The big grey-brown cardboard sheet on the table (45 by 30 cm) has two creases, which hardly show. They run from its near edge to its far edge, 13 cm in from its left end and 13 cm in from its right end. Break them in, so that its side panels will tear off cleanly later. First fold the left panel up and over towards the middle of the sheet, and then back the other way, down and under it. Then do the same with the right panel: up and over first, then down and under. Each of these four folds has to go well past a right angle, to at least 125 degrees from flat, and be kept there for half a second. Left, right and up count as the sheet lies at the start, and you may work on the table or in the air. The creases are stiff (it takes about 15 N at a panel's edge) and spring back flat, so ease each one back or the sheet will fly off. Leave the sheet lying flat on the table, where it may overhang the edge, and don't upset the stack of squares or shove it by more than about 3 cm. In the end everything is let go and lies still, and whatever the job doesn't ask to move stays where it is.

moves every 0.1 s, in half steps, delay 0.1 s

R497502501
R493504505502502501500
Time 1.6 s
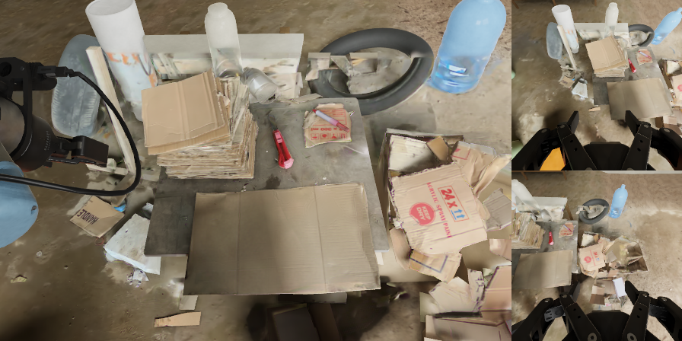C551 R601612338504587549600500492088 L419614356504587548600500492087

R485508510502504501500
R476512514503508504500
R466518520504510505500
R457522524508514507500
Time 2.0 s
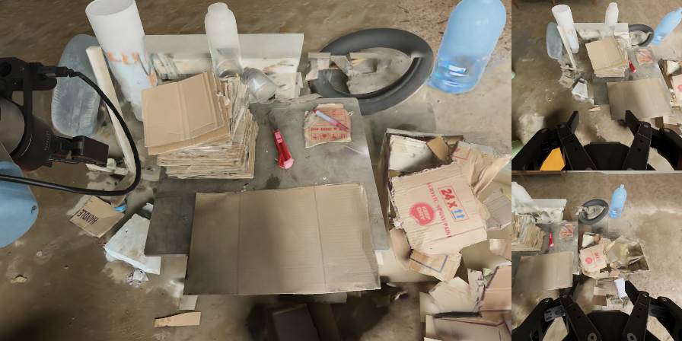C551 R598613340505586550599501489088 L419614356504587548600500492087

R449524526509514508500
R440526526510516510500
R432530526512516511500
R424530526513518514500
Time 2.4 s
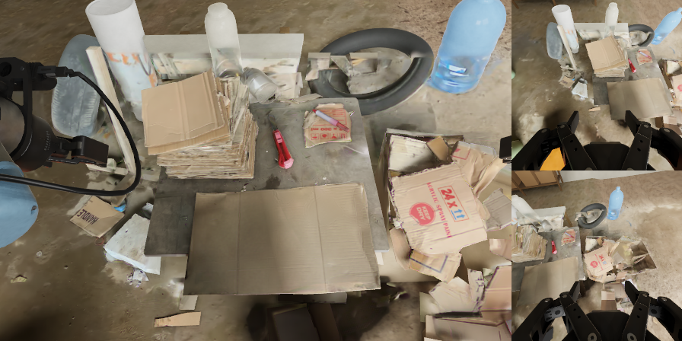C551 R589618344505584554598507480088 L419614356504587548600500492087

R418530523514520515500
R411530519514520519500
R406532516515520522500
R402532511516518525500
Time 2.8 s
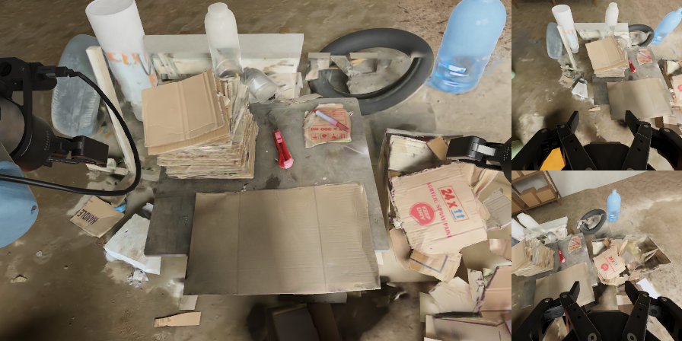C551 R574623348504579561593519469088 L419614356504587548600500492087

R398530507517518528500
R397528500517518530500
R397528495518518533500
R397526488517516535500
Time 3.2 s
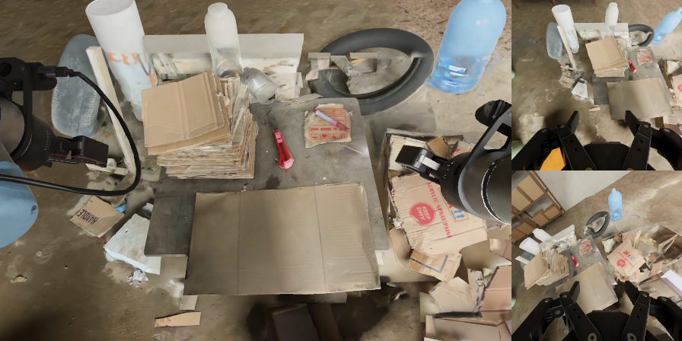C551 R556629349498573569584538462088 L419614356504587548600500492087

R400524483513514537500
R403522477512512539500
R409522474510512540500
R413520472511510538500
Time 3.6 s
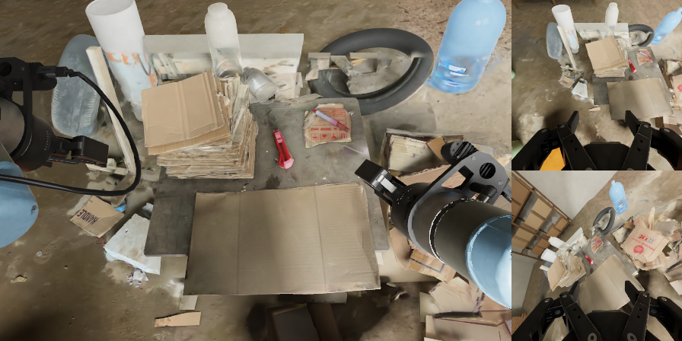C551 R538633346488565575569560459088 L419614356504587548600500492087

R421516469506508538500
R428516469505506535500
R437512469502504533500
R445512471502504529500
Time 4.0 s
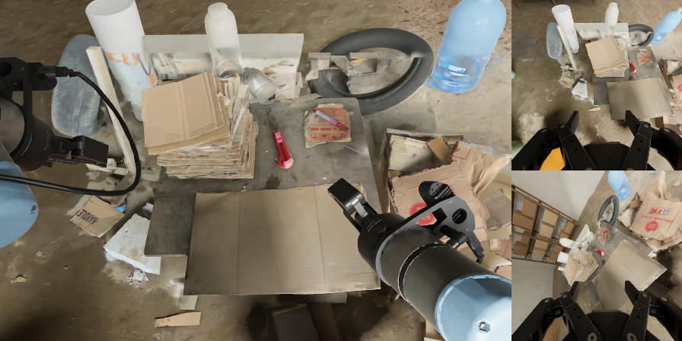C551 R523636341478558579552575459088 L419614356504587548600500492087

R454508472501502526500
R464508478502502522500
R475504484500502516500
R484502491501502510500
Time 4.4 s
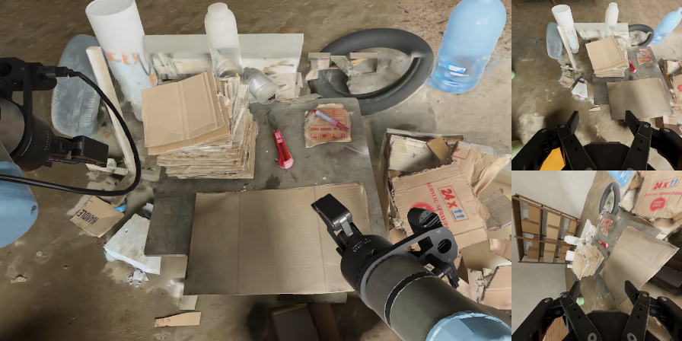C551 R516638336471553579539583459088 L419614356504587548600500492087

R493500496
hold
hold
hold
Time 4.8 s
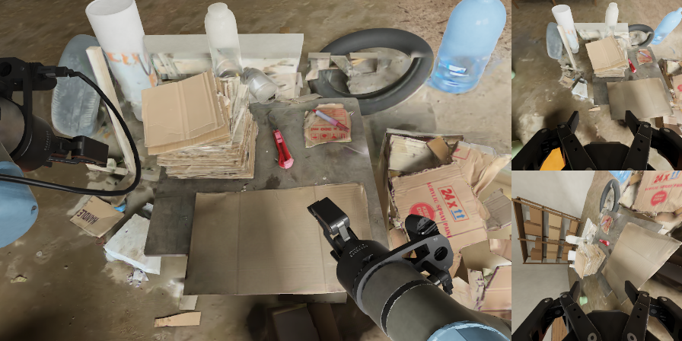C551 R514638335469552580536584459088 L419614356504587548600500492087

hold
L492532502494500494500
L469614506479500477500
L450724495461502451500
L451806468450500421500
L475716467466500442500
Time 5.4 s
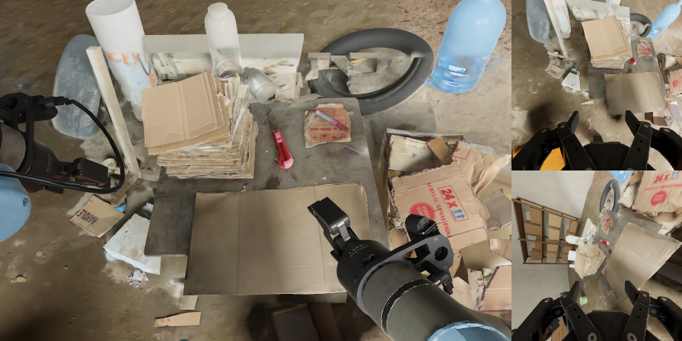C551 R514638335469552580536584459088 L414639355521591535598480493087

L506708444473494430500
L546696427482486414500
L583730405483474380500
L606646429497468391500
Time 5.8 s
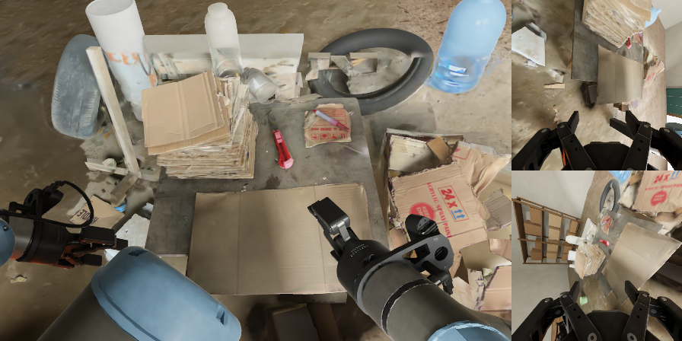C551 R514638335469552580536584459088 L416680344563574522575434505087

L601576456505466413500
L569530479506474444500
L532508493503488474500
L507502499501498494500
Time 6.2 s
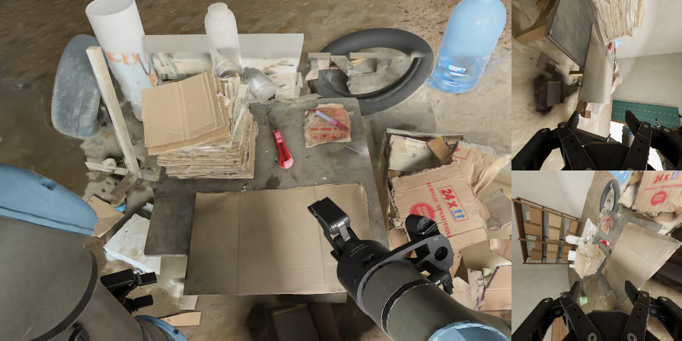C551 R514638335469552580536584459088 L432695336586536536533407514087

hold
hold
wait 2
L503512499502498497500
L503522499504496493500
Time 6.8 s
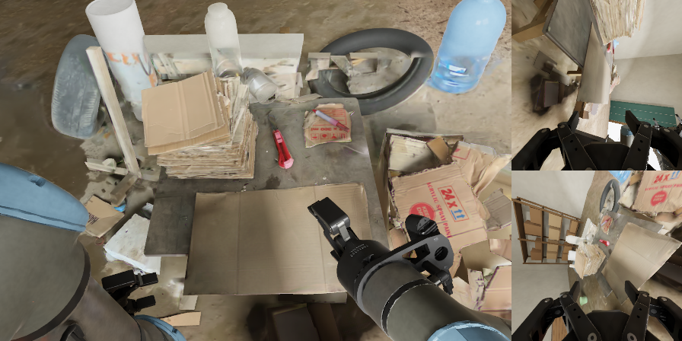C551 R514638335469552580536584459088 L432695336586534537532406513087

L505532498505496491500
L504526500504496493500
L505528498502496492500
L504528500503494490500
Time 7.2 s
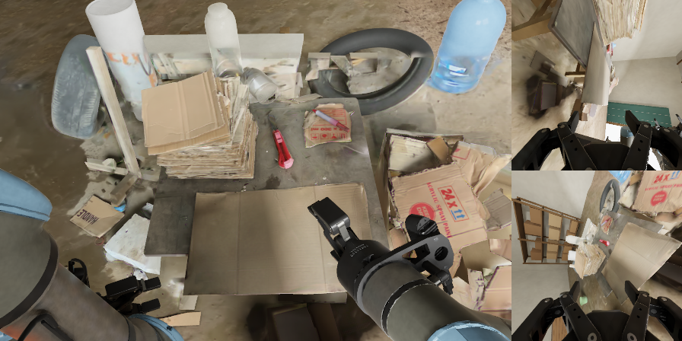C551 R514638335469552580536584459088 L433700336587530540527404512087

L505532498506494490500
L504526500506496490500
L506526501506494490500
L508526502505494487500
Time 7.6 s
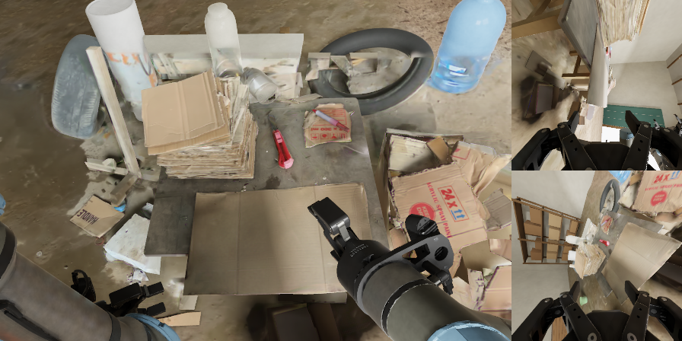C551 R514638335469552580536584459088 L434705336587523543521403510087

L508530502508492486500
L506526501507494488500
L511524504509492484500
L517522507510490483500
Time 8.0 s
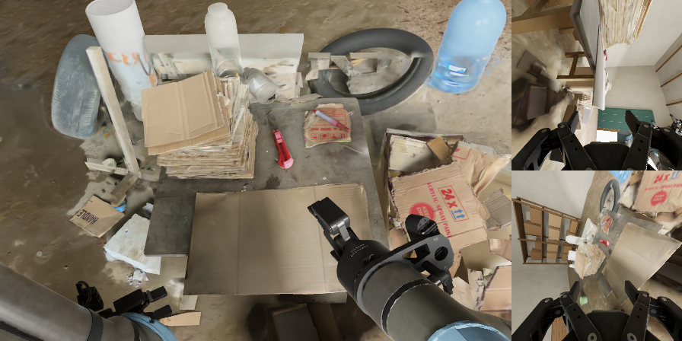C551 R514638335469552580536584459088 L435710336587514548513401506087

L520524509512488479500
L513516505508492486500
L516510509503496490500
L520506513
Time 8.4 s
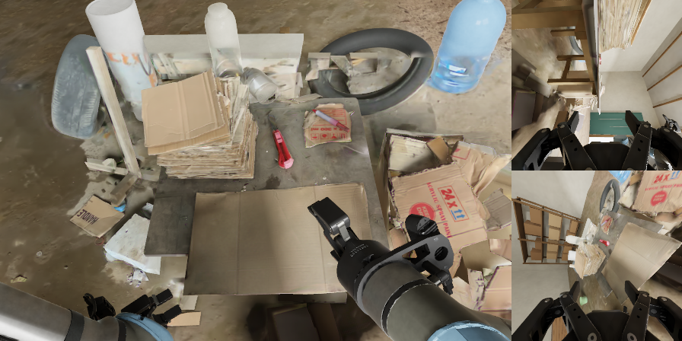C551 R514638335469552580536584459088 L438713338585502553502400501087

L527510517502498497500
L523508513
L524504511502500497478
L524502514500500500478
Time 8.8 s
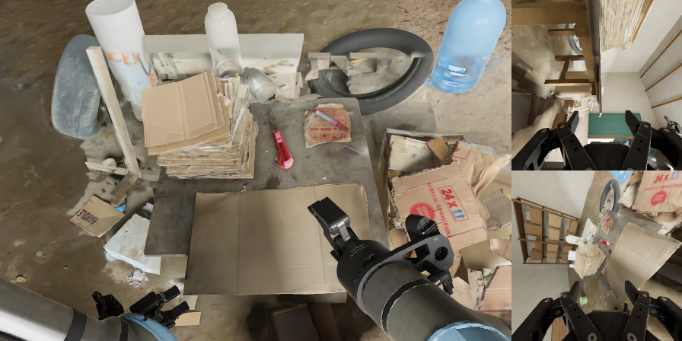C551 R514638335469552580536584459088 L442715340584500554500400500087

L530502517500500500479
L523502515
L526500515500500500478
L526500515500500500478
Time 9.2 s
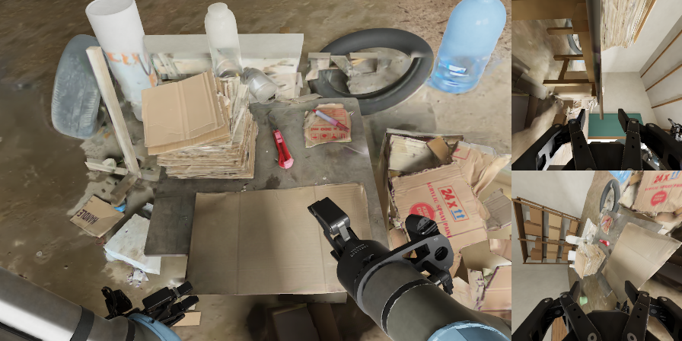C551 R514638335469552580536584459088 L446715343584500554500400500065

L530500517500500500479
L523500515
L516500509
L505500503
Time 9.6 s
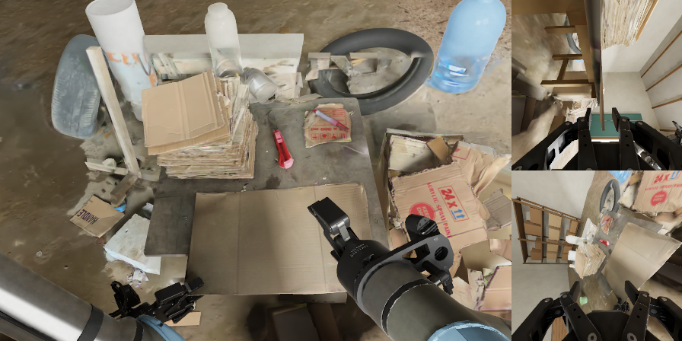C551 R514638335469552580536584459088 L451715346584500554501400500043

L501500498499500497460
L501500498499500497460
L500500500500500500460
L500500500500500500475
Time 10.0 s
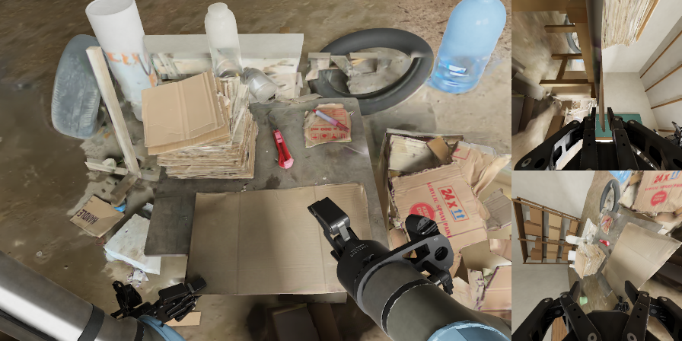C551 R514638335469552580536584459088 L451715346584500554500400500017

L500500500500500500492
hold
hold
hold
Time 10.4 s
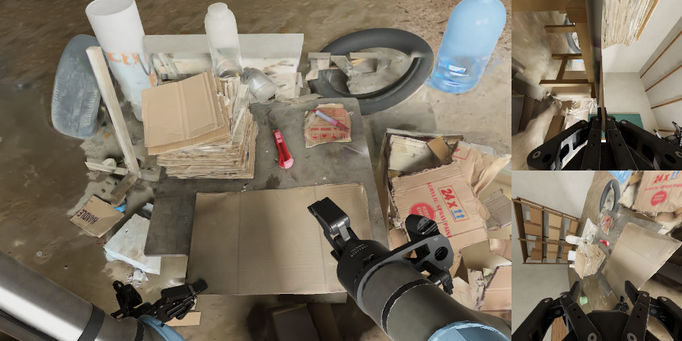C551 R514638335469552580536584459088 L451715346584500554500400500004

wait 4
L496488500498502499496
L492476498495502497496
L488468498493502496496
L490468497491502495496
L490470497493502496496
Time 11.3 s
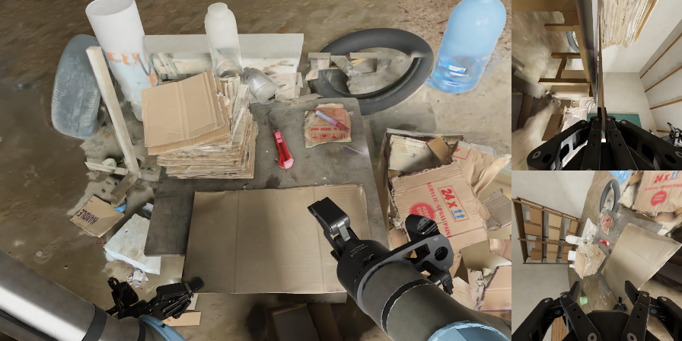C551 R514638335469552580536584459088 L450711346585500553498400503004

L490468497493502496496
L488468498494500494496
L489468499492502493496
L489470499492502493496
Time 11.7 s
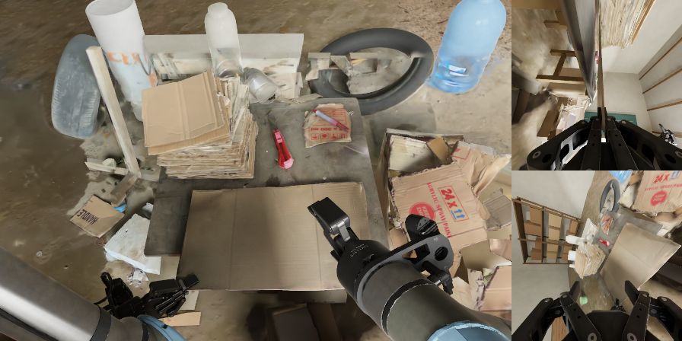C551 R514638335469552580536584459088 L448706345585500552495400507004

L490470497491502495496
L490468497491500495496
L490468497491500495496
L490468497492502493496
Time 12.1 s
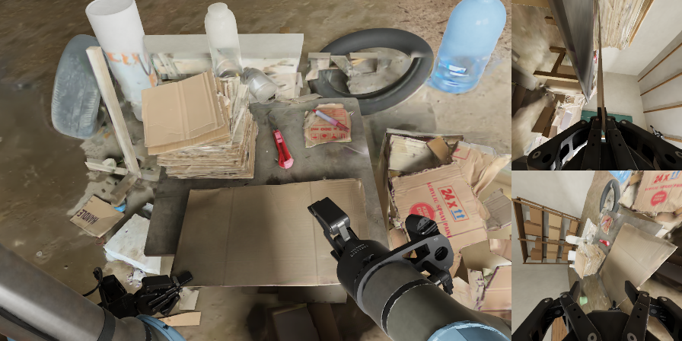C551 R514638335469552580536584459088 L446700345586499552492401512003

L489468499492502493496
L489468499492502493496
L491468500492502493496
L492468498491502492496
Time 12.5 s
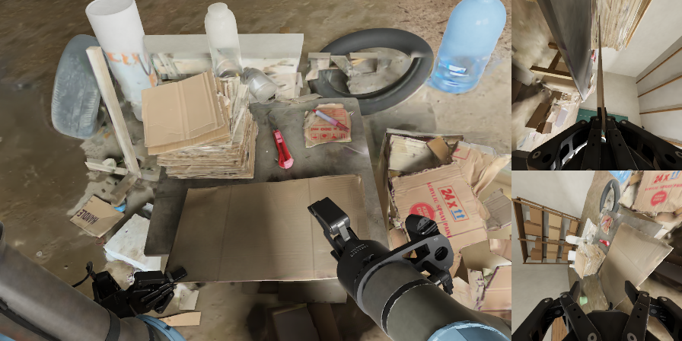C551 R514638335469552580536584459088 L444694344586498551488402517003

L491468500491502492496
L492466498491500492496
L489468499491500492496
L491466500490500490496
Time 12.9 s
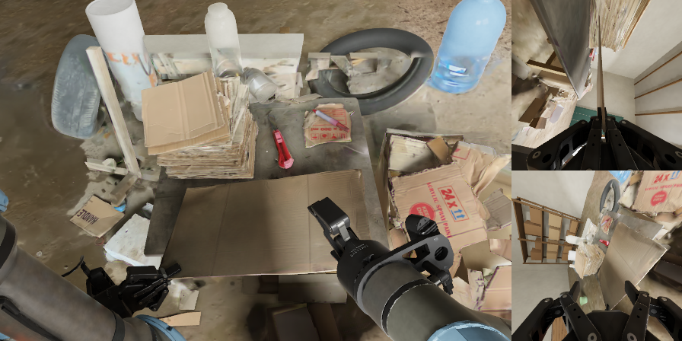C551 R514638335469552580536584459088 L442689344586497550484404523003

L493468501488502489496
L495466502488502489496
L496468500488502489496
L495468502488500489496
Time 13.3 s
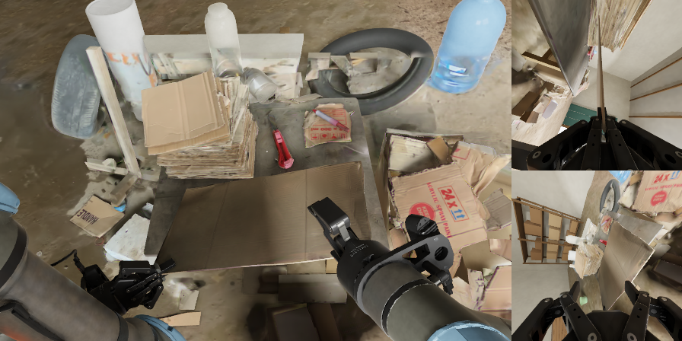C551 R514638335469552580536584459088 L441683344586495550478407529003

L496468503486500485496
L499466506485500482496
L501466507482500479496
L503474506486498483496
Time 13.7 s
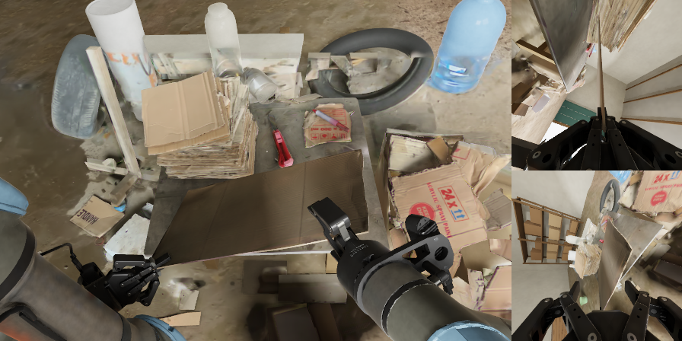C551 R514638335469552580536584459088 L440677345586491550469413537003

L501486503491498491496
L502496501
hold
hold
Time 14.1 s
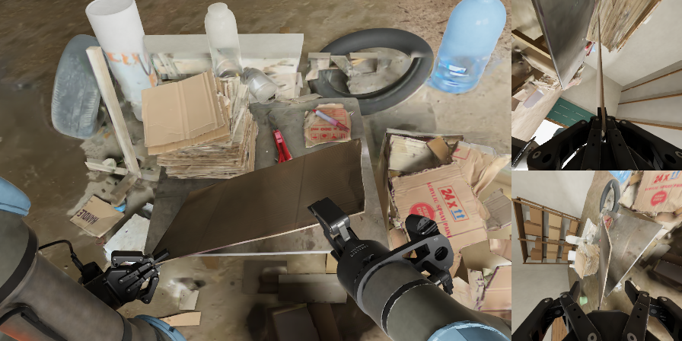C551 R514638335469552580536584459088 L441674345585489552464416541003

hold
R503506511500500500483
R504510521500500500483
R507514529498500499484
R503512527
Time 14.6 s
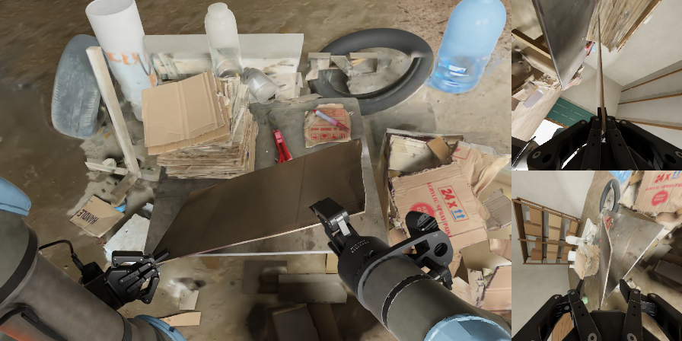C551 R515639338469552580536584459071 L441674345585489552464416541003

R505512528500500500478
R505512528500500500478
R506516531500500500479
R505514528500500500495
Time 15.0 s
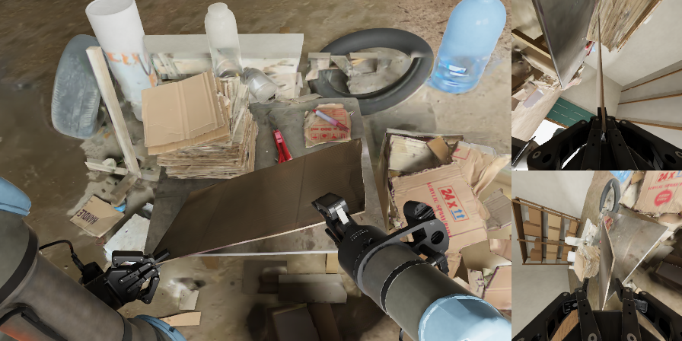C551 R516641343469552580535584459051 L441674345585489552464416541003

R502508517
R502504505
hold
hold
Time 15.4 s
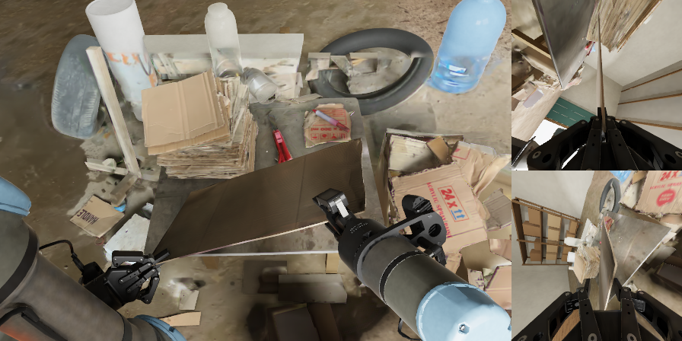C551 R516642346469552580535584459049 L441674345585489552464416541003

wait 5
R500500500500500500460
R500500500500500500460
R500500500500500500460
R500500500500500500470
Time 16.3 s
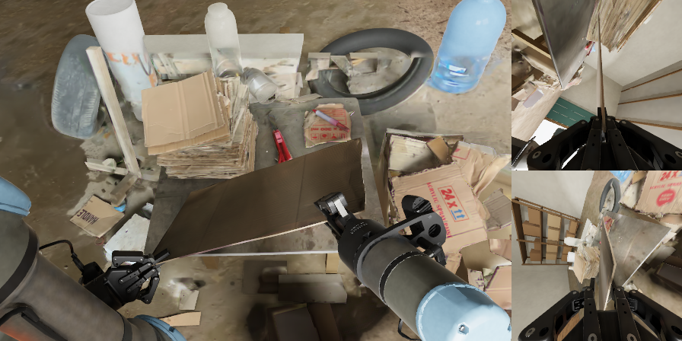C551 R516643346469552580535584459023 L441674345585489552464416541003

R500500500500500500485
R500500500500500500494
hold
hold
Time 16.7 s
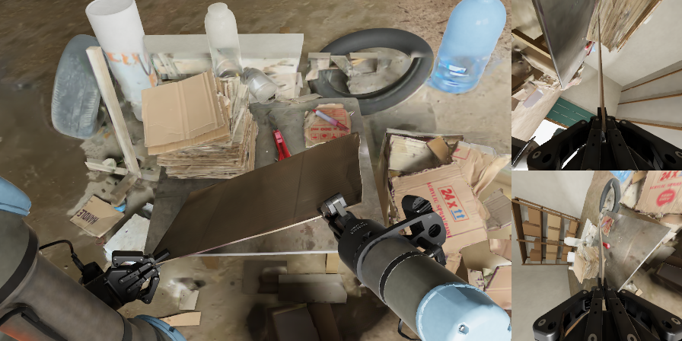C551 R516643346469552580535584459004 L441674345585489552464416541003

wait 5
R499490502495498493497 L502496497501508514496
R498482503492496486497 L505492496502514529496
R497474505489494482497 L508486493503520540496
R496476503491494483497 L509486496501520539496
R494478503490494485497 L509486496501520539496
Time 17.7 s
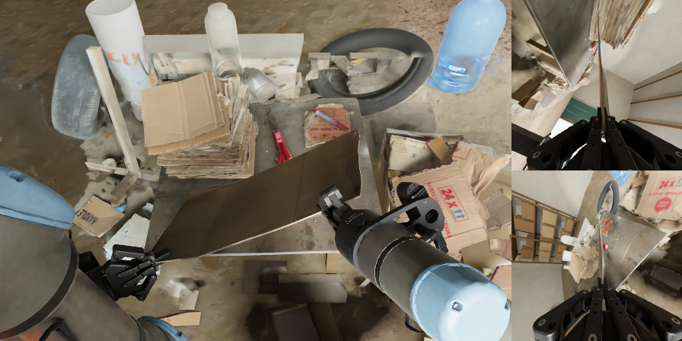C551 R516640346472558577543579456004 L442673345590503544482411542003

R494480503492494486497 L509486496501520539496
R493482505492494486497 L512484495504520539496
R491482504492494486497 L512482495504520539496
R488482505492494486497 L514482496504522539496
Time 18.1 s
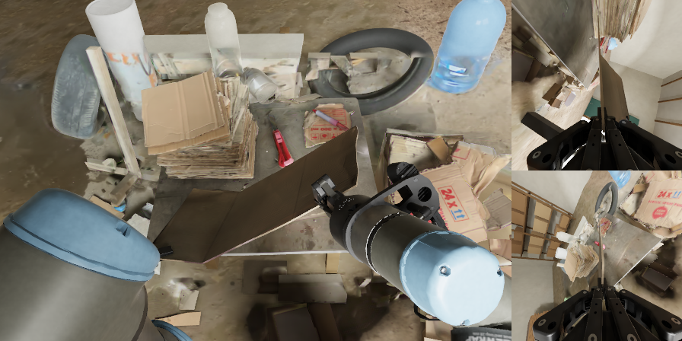C551 R515636347475564573552572454004 L443670344591525533509410542003

R486484504491494488497 L513482498504522539496
R486486504492494489497 L514482499504522539496
R485486506492496489497 L514482499504520537496
R485486506494496490497 L515480497506520538496
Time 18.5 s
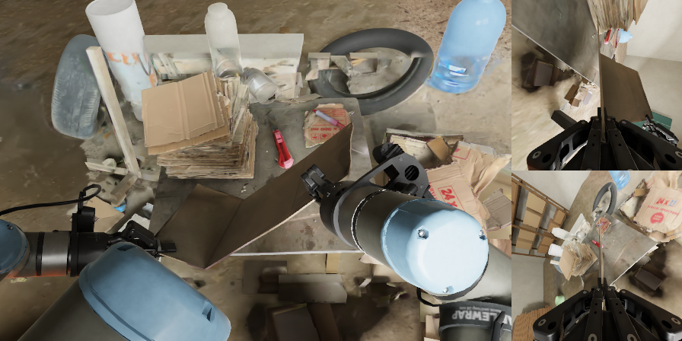C551 R513634348478570568559565452004 L446667343586546522536414537003

R484486505494496490497 L517480498506522538496
R484488505493494492497 L517480498506522538496
R483488506493494492497 L516482500504522537496
R481488505493494492497 L516482500504522537496
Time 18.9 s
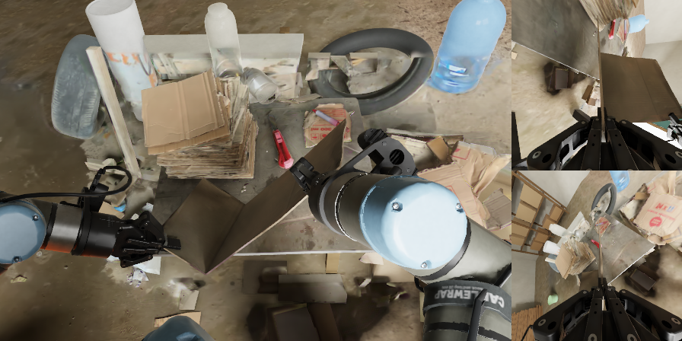C551 R511632349481573565564560452004 L449664343575565513560425527003

R481486505495496493497 L518482501506522538496
R480486507495496493497 L518482501506522538496
R480486507495496493497 L518482501507520536496
R486490504496496495497 L512488500503514523496
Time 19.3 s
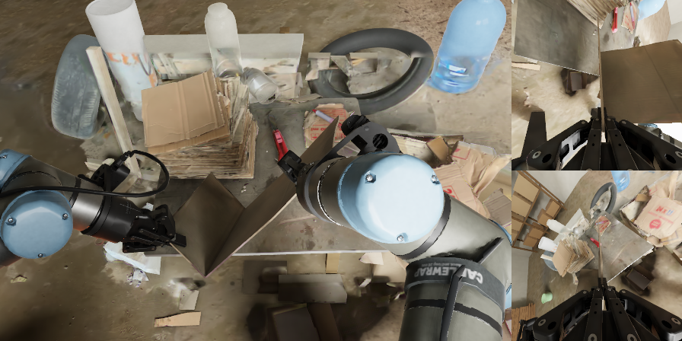C551 R507630350483576562568554451004 L451661343559580507579441515003

R486490504497498496497 L512488500504514521496
R488492505499498497497 L511488501504514521496
R485488506497498496497 L512488502504516525496
R488490505 L512490500504512521496
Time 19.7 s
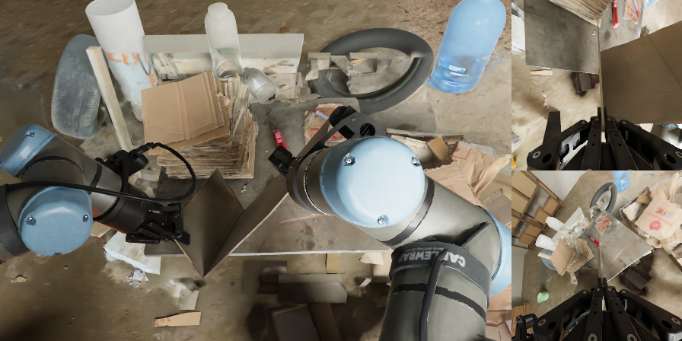C551 R505628351485578561571552452004 L453659343547588504588453506004

R486490504497498498497 L512490500503512520496
R486490504 L511490501505512519496
R488492505499498497497 L509492500504512518496
R485490506497498496497 L511490501506514522496
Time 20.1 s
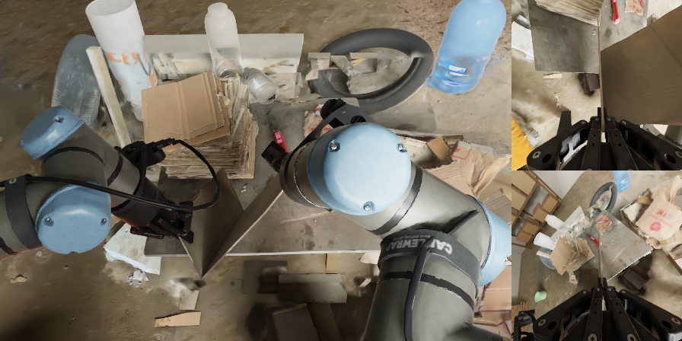C551 R503627352486579560572549452004 L455658343536593503593464498004

R482486508497496496497 L515486502506518531496
R484486507 L515488502504516525496
R490492506 L509494500503510515496
R492494502498500499497 L504498500502506505496
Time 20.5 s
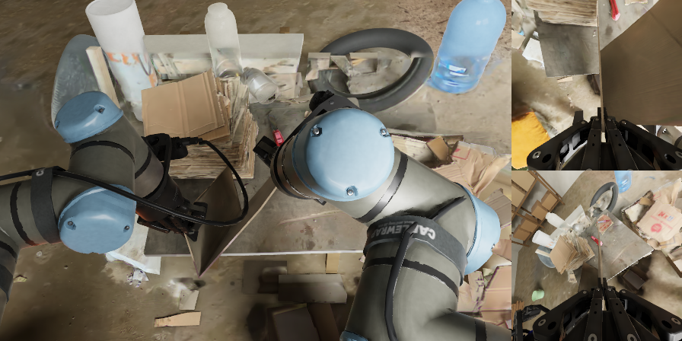C551 R501626353487580558574547452004 L457656343521598503597480488004

R494494503 L504496500503506506496
R493494501 L506496501502506508496
R495494502 L504496500502504508496
R494492503 L506496501502504508496
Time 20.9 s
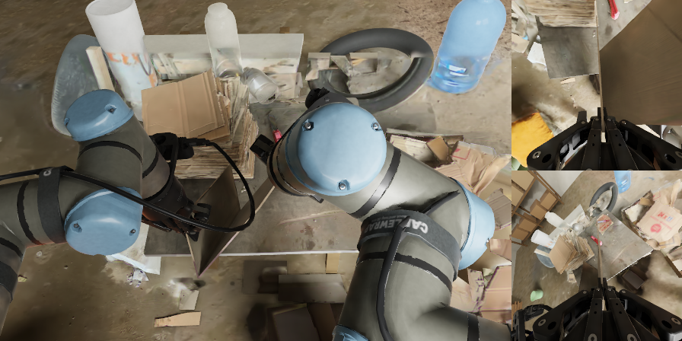C551 R500625353488581558574546452004 L458656343517599504598484485004

R492492502500498500497 L504496500501504507496
R494492503 L506496501501506507496
R495494502 L503498502502506505496
R495496502
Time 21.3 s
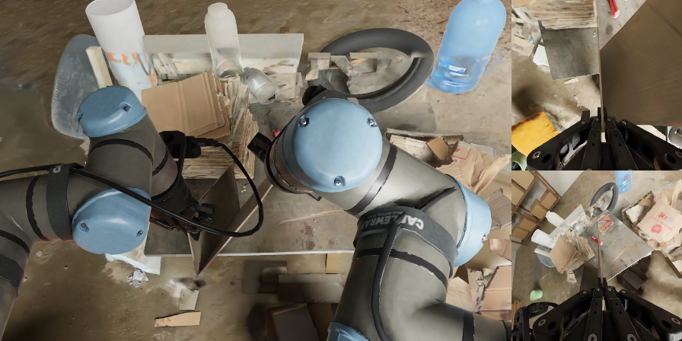C551 R500625354488581558575546452004 L458655343512599504598489482004

R496496500
R497496501
R497496501
R497496501
R497496501
R498496499
R498496499
R498496499
R497496501
R498496499
R498496499
R498496499
R508500498496504507497 L494494503491494491496
R518504496492508514497 L485488506485488482496
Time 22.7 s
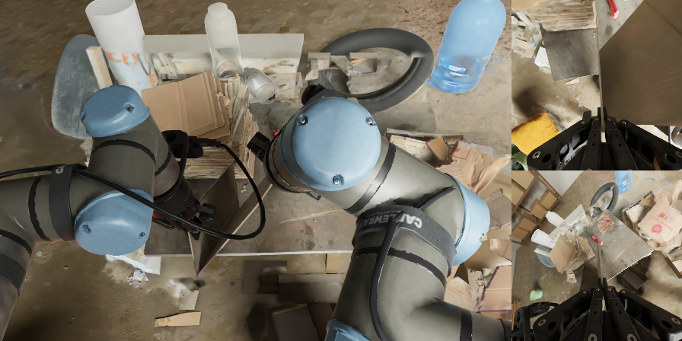C551 R500625354488581558575546452004 L458655343511599505598490481004

R524506495490510517497 L482486508481486480496
R524508495492512518497 L481486510481486480496
R525508493491512520497 L480484512481486480496
R522506494492512518497 L482484511483486481496
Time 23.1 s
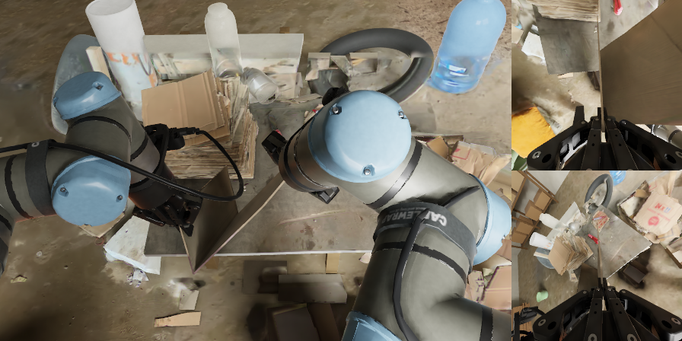C551 R504626353484582554567550445004 L455653344522597495597477491004

R522506494490512517497 L482486511483486481496
R521506491492514518497 L481486513481484480496
R520506493493512517497 L483486514483484481496
R521506491493514517497 L483484514483484481496
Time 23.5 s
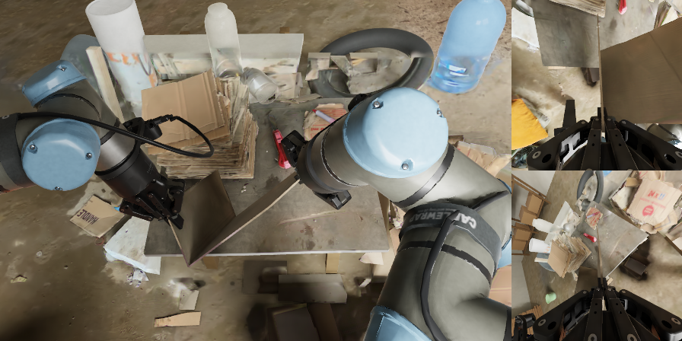C551 R508628352479583551557553437004 L451650346535593487594466504004

R521506491490514517497 L483484514481482480496
R518506492491514516497 L485486514483484481496
R518506492493514517497 L488486514482482483496
R518506489492516518497 L484486516480480482496
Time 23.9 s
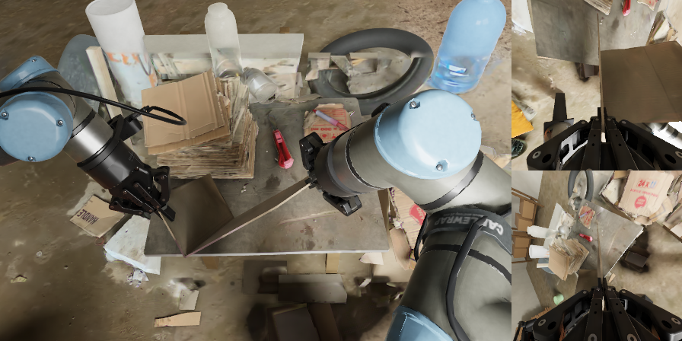C551 R512630351476584549546554430004 L448648349546587481588457517004

R517506491493514517497 L488486514484480484496
R515506490491514516497 L487486515482480483496
R518506489492516518497 L488484516481478485496
R515504490493514517497 L489486515483480486496
